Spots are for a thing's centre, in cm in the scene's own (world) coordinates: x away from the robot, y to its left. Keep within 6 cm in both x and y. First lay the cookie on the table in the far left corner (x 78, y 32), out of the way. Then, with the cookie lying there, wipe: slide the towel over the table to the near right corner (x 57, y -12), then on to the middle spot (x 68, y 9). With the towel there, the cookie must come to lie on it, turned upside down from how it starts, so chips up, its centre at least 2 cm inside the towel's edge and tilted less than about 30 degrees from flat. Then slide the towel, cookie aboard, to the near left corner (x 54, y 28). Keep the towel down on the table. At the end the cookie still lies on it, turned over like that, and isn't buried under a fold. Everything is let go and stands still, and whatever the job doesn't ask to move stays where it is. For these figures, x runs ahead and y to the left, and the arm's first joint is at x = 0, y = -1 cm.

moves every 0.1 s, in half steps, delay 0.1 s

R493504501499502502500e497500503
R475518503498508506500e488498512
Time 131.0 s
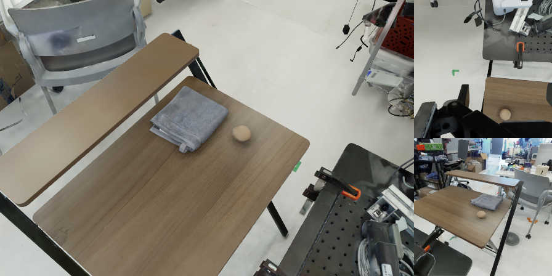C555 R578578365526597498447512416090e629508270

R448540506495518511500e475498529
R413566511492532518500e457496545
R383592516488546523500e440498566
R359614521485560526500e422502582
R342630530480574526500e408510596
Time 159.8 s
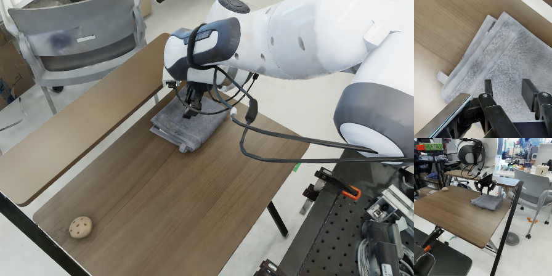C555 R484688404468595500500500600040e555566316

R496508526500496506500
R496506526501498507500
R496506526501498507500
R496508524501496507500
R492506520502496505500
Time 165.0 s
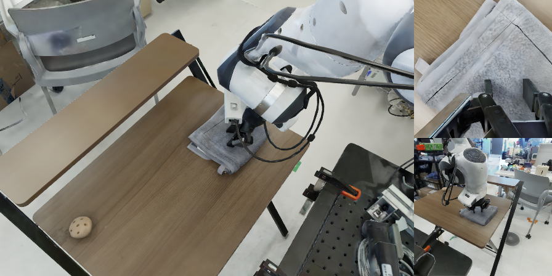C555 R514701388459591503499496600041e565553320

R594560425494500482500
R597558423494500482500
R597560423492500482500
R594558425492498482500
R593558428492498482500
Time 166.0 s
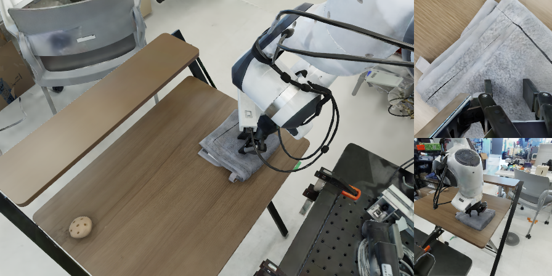C555 R522701383458591503499496600041e568549320

R575558440494498482500
R571558443494498482500
R571558443494500482500
R571558445492500482500
R571558445492500482500
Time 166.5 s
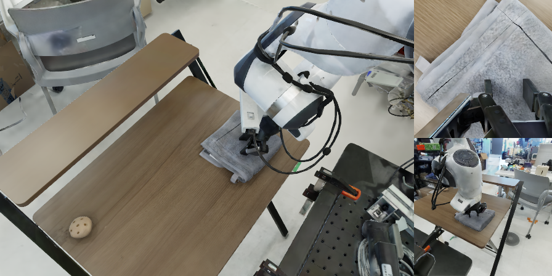C555 R522701382458591503499496600041e568548320

R571558445492500482500
R571558445492500482500
R571558445492500482500
R571558445492500482500
R552558437492500482500
R533558431492500482500
R505558420492500482500
R477558410492500484500
R462558404492498484500
R444558401491498485500
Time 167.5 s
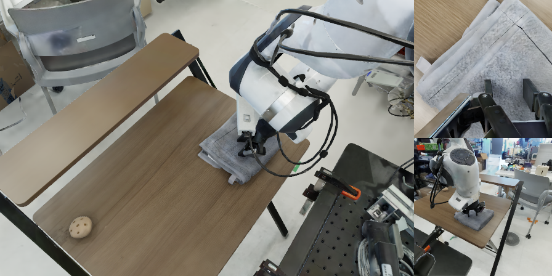C555 R520701380459591504500496600041e567548319

R436558408491498485500
R444558422494498484500
R442558430495498485500
R439560433497500486500
R444558437496500488500
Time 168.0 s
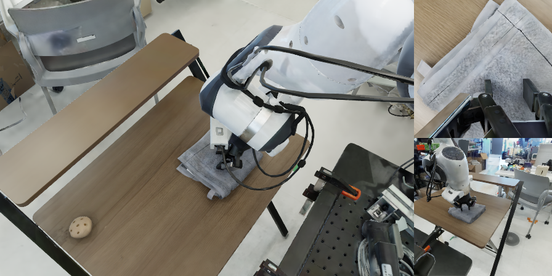C555 R505701370460592502499498600041e562550313

R439558438496500488500
R437558439496500488500
R441558443496500488500
R438558441499500487500
R439558444499500487500
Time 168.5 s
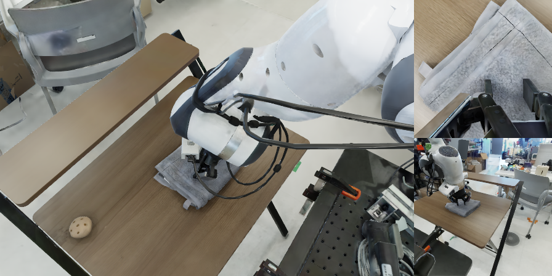C555 R489700363460592501499499600041e556553308

R445558449499500487500
R467560460501500487500
R476558464500500489500
R483558469500500489500
R485558468498500488500
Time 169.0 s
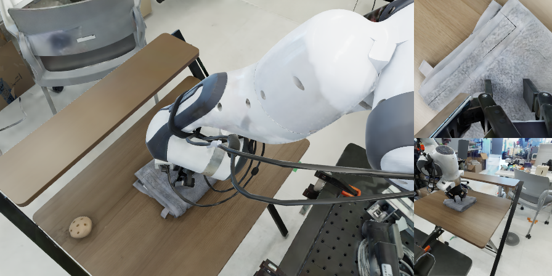C555 R477701358461592501499499600041e552557303

R487558469498500488500
R492558468498500488500
R496558468498498488500
R498558469498498488500
R500558470498498488500
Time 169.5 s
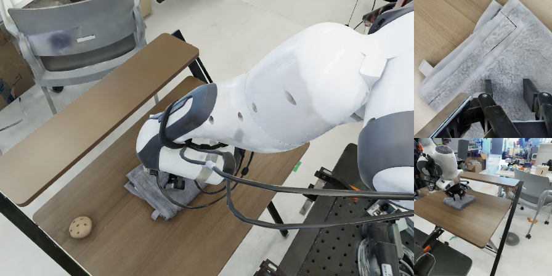C555 R472701356461592501500498600041e550559300

R499558467498498488500
R502558468498498488500
R508558471496498488500
R514558471496498488500
R518558473496498490500
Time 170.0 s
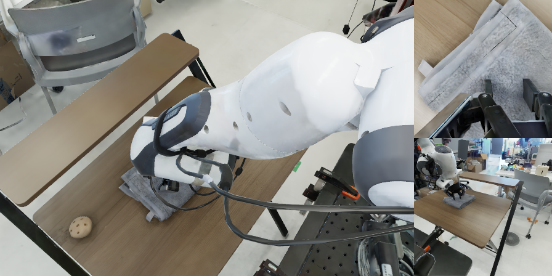C555 R469701355461592502500498600041e549560299

R520556474496498490500
R520556474496498490500
R520556474496498490500
R520556474496498490500
R520556474496498490500
R507514488496498490500
R496470500496498490500
R497448501498500490500
R500430500501500492500
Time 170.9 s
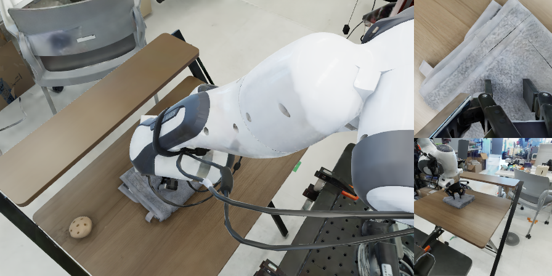C555 R468700356463593500498500600041e548560298

R481438477502498496540
R465450455501496498540
R457466441499494497540
R448478437501494498536
R441482439500492500527
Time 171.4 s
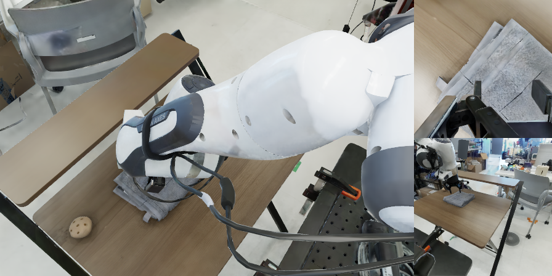C555 R460692351462592499496500600067e548557294

R441486445502494501518
R437492448501494498509
R433496448502494496500
R434500451502492496500
R431500452505492493500
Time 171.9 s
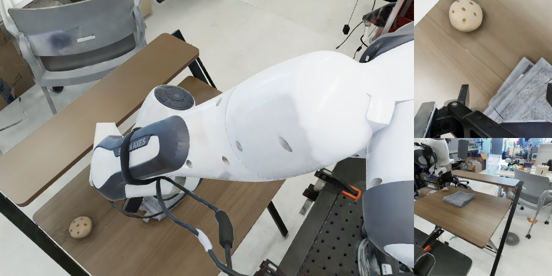C555 R448688340460591495490501599090e546559289

R432502454506492492500
R434502460506494492500
R451504471506496492500
R459504479506498492500
R466504484506498492500
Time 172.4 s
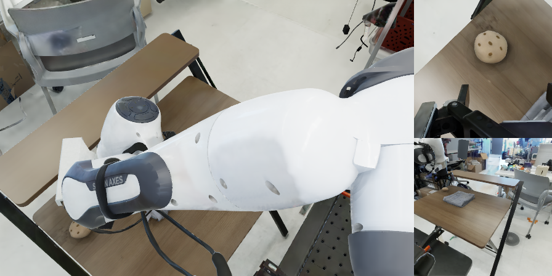C555 R436688330462592493484501599090e543564284

R469502487505498493500
R470502488505498493500
R476502490507500494500
R480502492507500494500
R484502491507500494500
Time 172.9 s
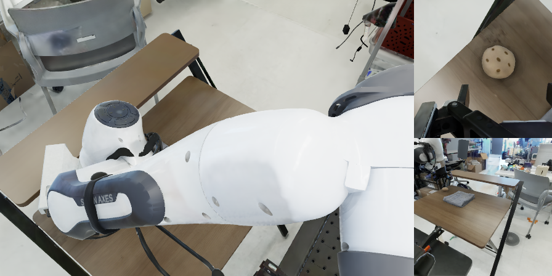C555 R430687327464593492482501598090e542568282

R484502491505500493500
R486500492505500493500
R487500495504502495500
R492502499506502496500
R497502501506502496500
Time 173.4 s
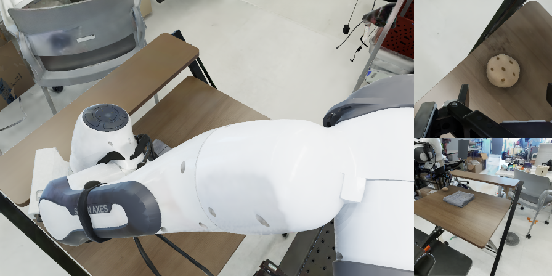C555 R427687325464593492481501598090e541571281

R501504503506502496500
R503502503506502496500
R502502505506502496500
R502500505506502496500
R501500503504502495500
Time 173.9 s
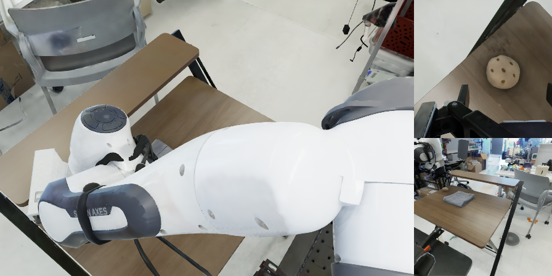C555 R427687325465593492481501598090e541571281

hold
hold
hold
hold
hold
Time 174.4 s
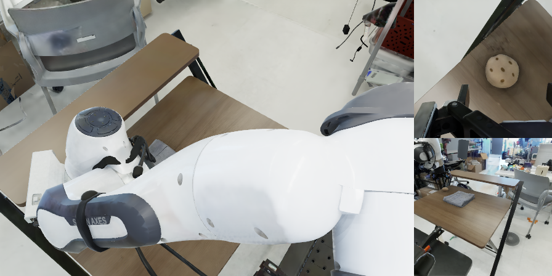C555 R427687325466594495481499598090e541572280

hold
hold
hold
R486512496502500486500
R472524495506500470500
R469538496507500473500
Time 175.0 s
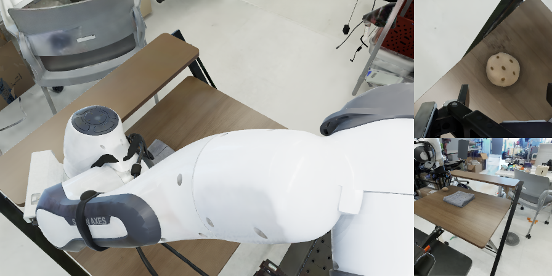C555 R428688325471595494481501598090e540574280

R467552497506500485500
R475550498506500496500
R482552501
R484542506
R484532506
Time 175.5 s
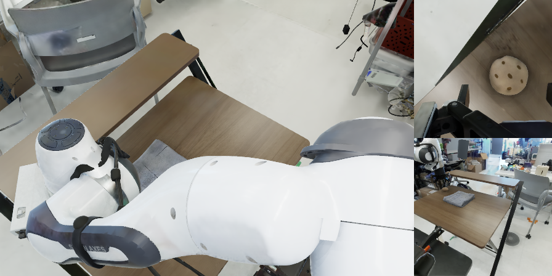C555 R425695323480598497482499598090e539586281

R485520509
R486516507
R489514506
R490514504
R490516504
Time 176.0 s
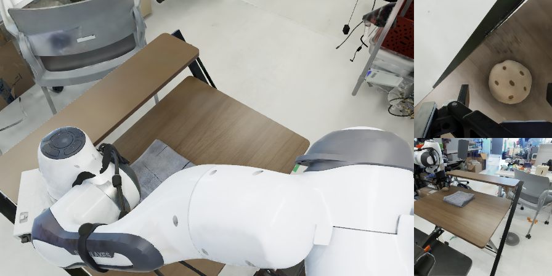C555 R424700323480598497481499598090e539592283

R491518505
R491516505
R491510505
R491504505
R493498506497500501460
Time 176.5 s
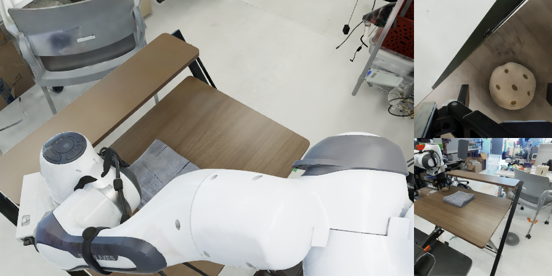C555 R423703323480598498481499598090e540596284

R494496504497500501460
R493496506499500502460
R494498504499500502460
R497500503499500502460
R497500501499500502460
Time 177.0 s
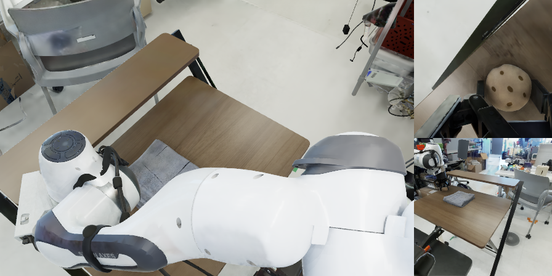C555 R423703324480598497481499598052e540597285

R500500500499500502460
R498500499499500502460
R499500497499500502460
R499500497499500502460
hold
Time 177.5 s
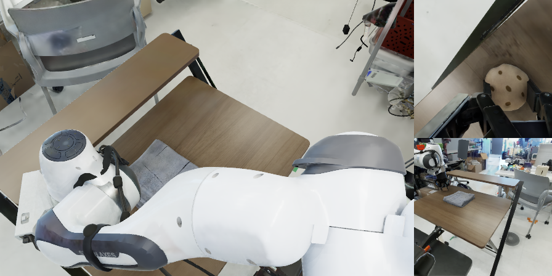C555 R423703324480598497481499598044e540597285

hold
hold
hold
hold
hold
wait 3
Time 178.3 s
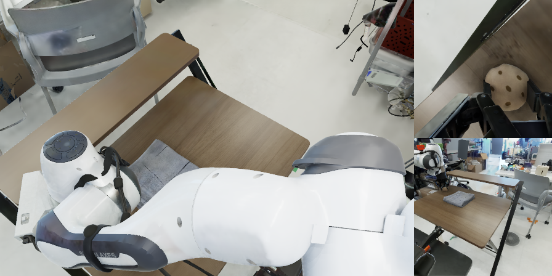C555 R422703324479598497482499598044e540597285

R504474502
R506450502
R524418514
R545390523
R570408536
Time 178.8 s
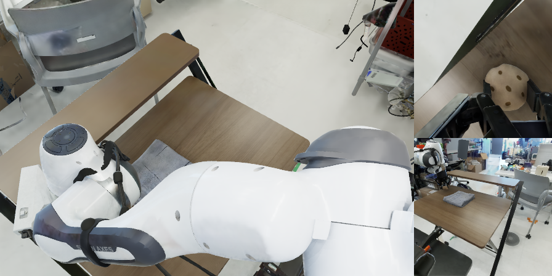C555 R422698326478597498481498598044e540592284

R589434541
R604466548
R586486534
R584492533
R580490536
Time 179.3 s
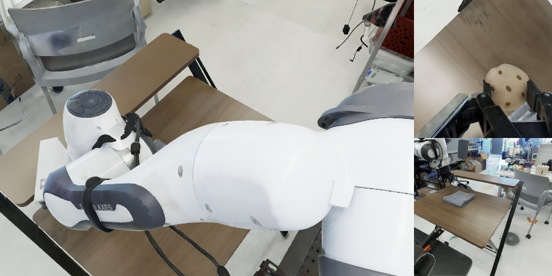C555 R434690336479598497481499598044e541575283

R584486544
R566482534
R566480539
R569478542
R577480549
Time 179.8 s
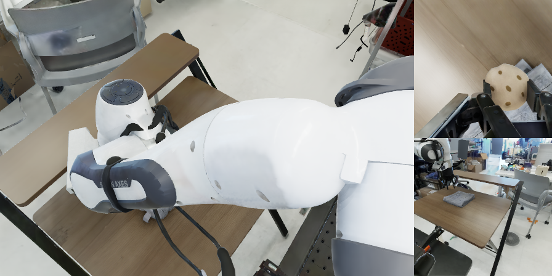C555 R447690343480598498481498598044e542567284

R561480541
R563484541
R558486542
R557490541
R551490539
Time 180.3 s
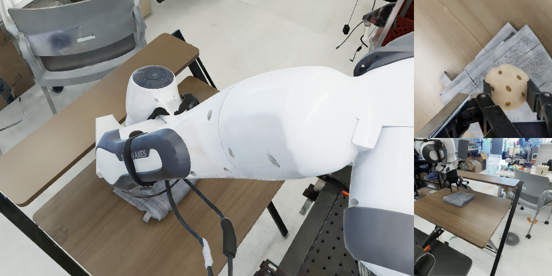C555 R459691352480598498481498598044e545562288

R536488528
R521496517
R509502510
R501508507
R501510509
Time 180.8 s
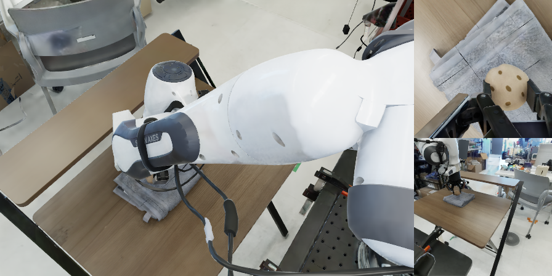C555 R466693355480598497481499598044e546560290

R498512514
R498514516
R496516520
R496518520
R493514521
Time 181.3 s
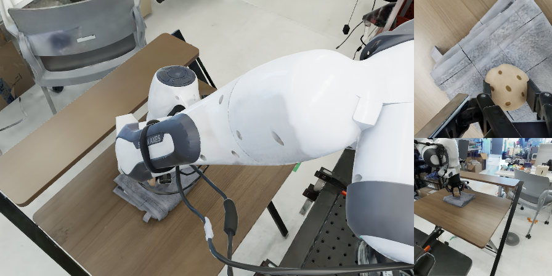C555 R467695354480598496480500598044e546561291

R492510520
R490504520
R488500519501502503540
R488500519501502503540
R488500519501502503540
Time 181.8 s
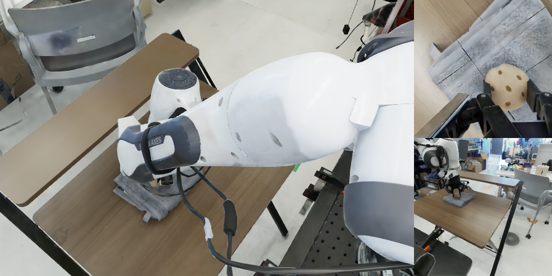C555 R468697355480598496481500598048e546562291

R488500519501502503538
R491502516501502503529
R494504510500500500520
R497504503500500500510
hold
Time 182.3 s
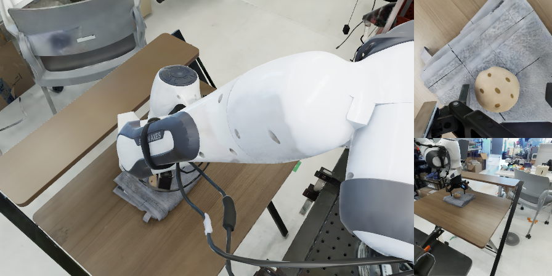C555 R466696357479598497482499598089e546563293

hold
R502498496
R502496496
R502496496
R502496496
R502498496
R502498496
R502498496
R502498496
R503498497
R503498497
R503498499
R503496499
R503496499
R503496499
R503496499
R503496499
R503496499
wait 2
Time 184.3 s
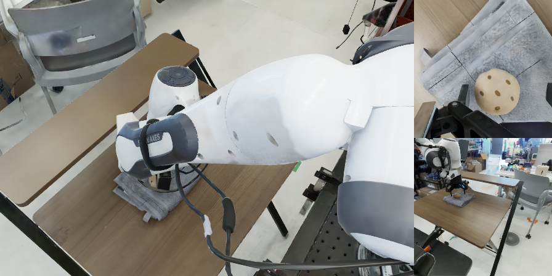C555 R466697357479598497481499598089e545563292

hold
hold
hold
hold
hold
hold
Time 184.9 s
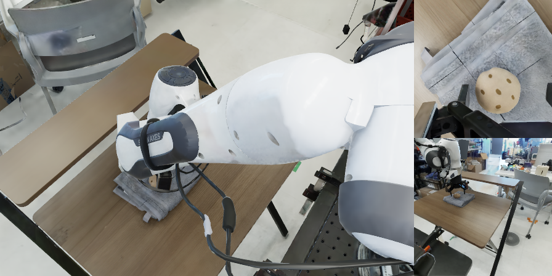C555 R466697357479598497481499598089e546563292

R499498502503484499500
R499494502504470495500
R499490502507456494500
R498488504507448494500
R498488506509444495500
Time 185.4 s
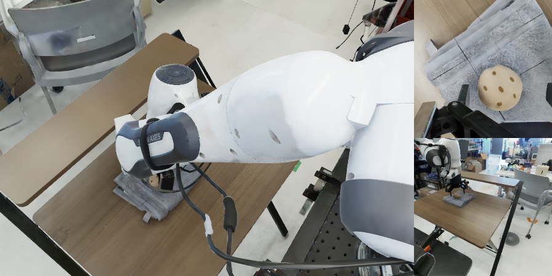C555 R467696356481598496470498595089e546562292

R497488507509442495500
R496490509509442495500
R496490509507442494500
R495490511507442494500
R495490513507442494500
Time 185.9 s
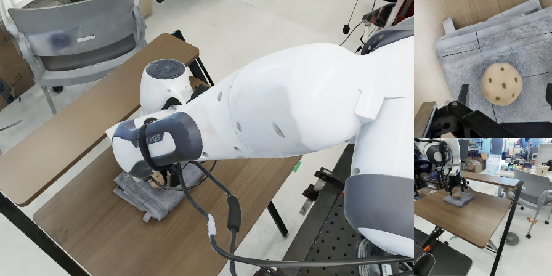C555 R467693355486599495441496581089e546561292

R495490513507442494500
R495492513507442494500
R495492513506442496500
R493492512506442496500
R494492510506442496500
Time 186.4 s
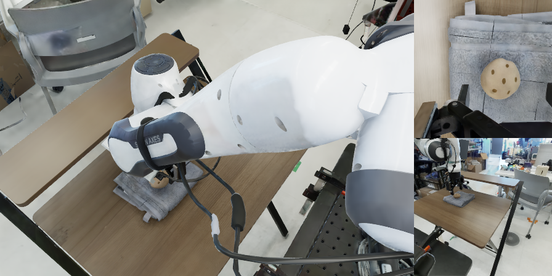C555 R468691356492600496418495557089e547560293

R492490510506442496500
R492490508506442496500
R491490507504442495500
R491492507504440495500
R491492507504440495500
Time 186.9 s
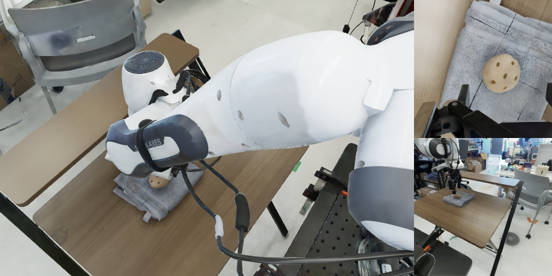C555 R468689356496600498404497527089e547559293

R491492507506442496500
R491490507506442496500
R491494507503458497500
R491496507501472498500
R492500508500484500500
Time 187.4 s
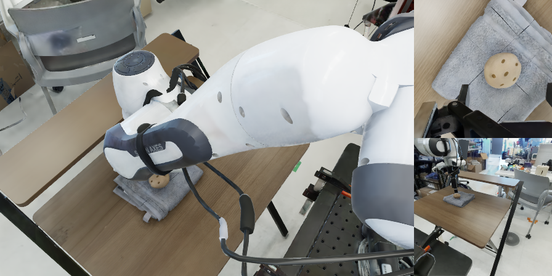C555 R468687356500600501400500498089e547559293

R492502508500488500500
R491502507500490500500
R491502507500492500500
R491502507499494502500
R493502506
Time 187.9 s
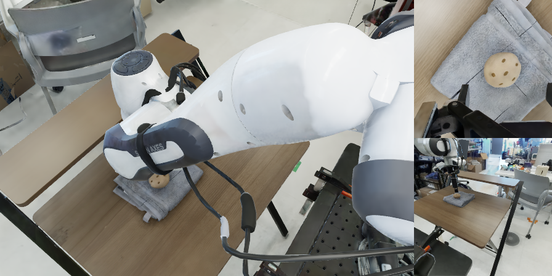C555 R468687356500600501400500493089e548559294

R496504505
R497504501
R498504499
R498504499
hold
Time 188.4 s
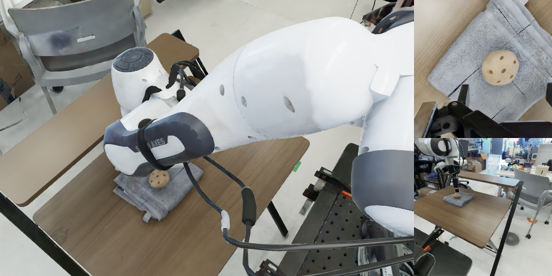C555 R467687357499600500400499492089e548559295

hold
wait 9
R500522511
R498546521
R497566529
R494580536
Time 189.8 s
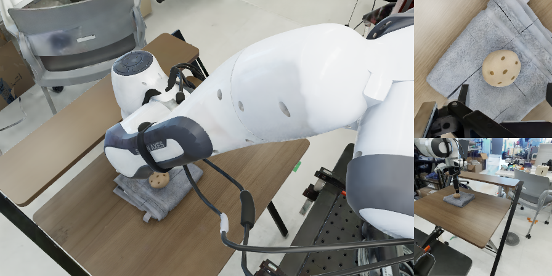C555 R467690358500600501400500491089e547561296

R490576530
R485566520
R486554507
R486548498498500506500
R486544496497502507500
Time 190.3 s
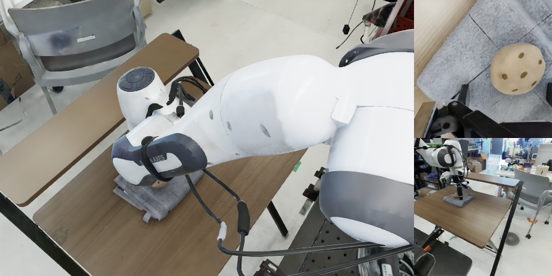C555 R469702362503600502400503491089e545571298

R486544496497502507500
R493540475495502507500
R498538454495502507500
R504538424495502507500
R509538395495502507500
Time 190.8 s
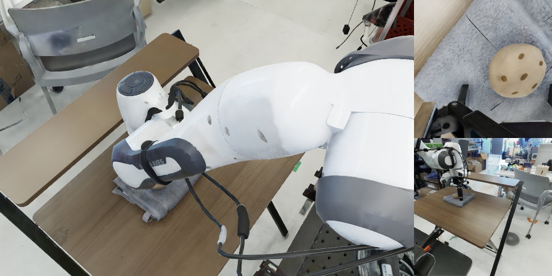C555 R467703362502600503400502491089e545573298

R517538375494504504500
R527538357492504503500
R535538348491506501500
R543538351491508501500
R548538349489508500500
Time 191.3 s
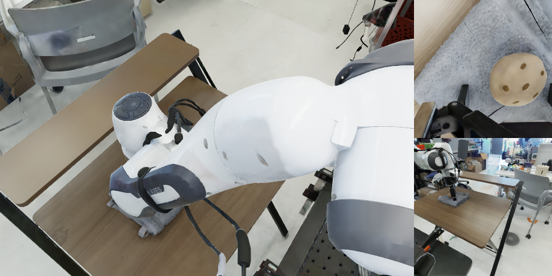C555 R466703349499600505401500488089e544568291

R552538350489508500500
R554540356489508500500
R556540356490508498500
R556540355492508499500
R557540357493508497500
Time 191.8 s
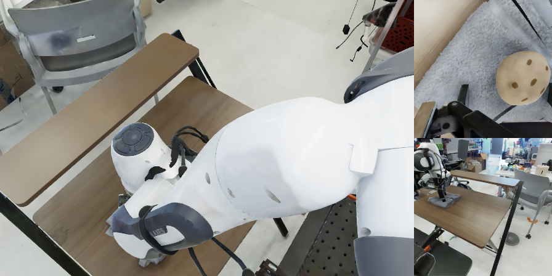C555 R467703331498600504401499489089e544562282

R557540357493506497500
R559540358493506497500
R558540366493508497500
R554540390493508497500
R553540403493508497500
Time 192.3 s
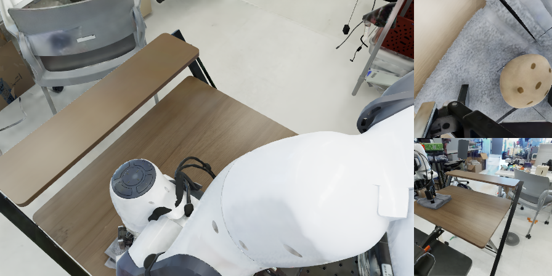C555 R469703313498600504401499489089e545557273

R551540413493508497500
R552540418493506497500
R550538421493506497500
R549538425493506497500
R547540429493506497500
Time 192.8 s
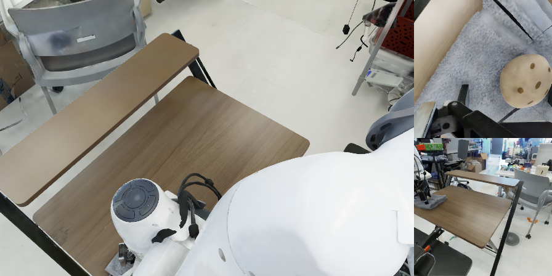C555 R471704305498600504401499489089e546555269

R547540433493508497500
R547538435493508497500
R546538437494506498500
R546540437495506496500
R544540442495506496500
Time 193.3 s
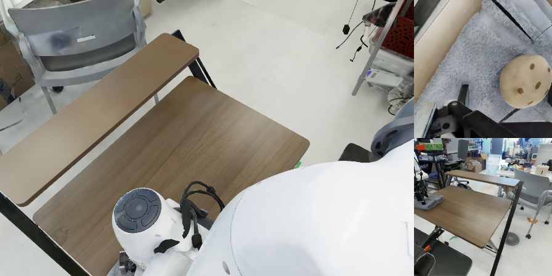C555 R472704301498600503401498489089e546554267

R543540449493506495500
R543540455495506496500
R541538459495506496500
R541538459495506496500
R540538460495506496500
R540538460494506498500
R542538461494506498500
R521506481495506496500
R499472502495506496500
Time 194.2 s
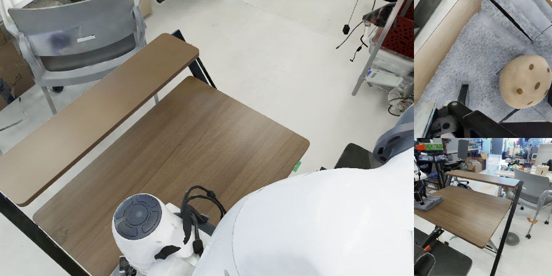C555 R472704299498600503401498489089e547554266

R500452500495506496500
R500430500494504498500
R504406495
R511388489
R519376486
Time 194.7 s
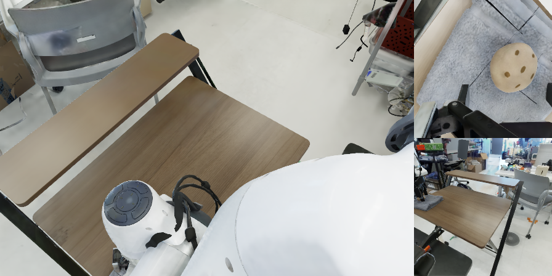C555 R469697301498600502400499491089e548551267

R527372483
R533404483
R535438484
R536470487
R535488489
